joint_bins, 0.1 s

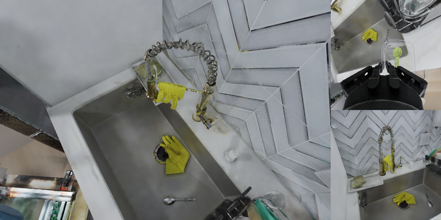R joints -252 -92 126 -118 -71 -37, 324 -302 130, 29 19 -94, -55 -77 -33, 9. Camera 487 -257 727, 35 28 -89, 64 -77 0

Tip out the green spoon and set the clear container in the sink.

116 142 114 144 138 110 0
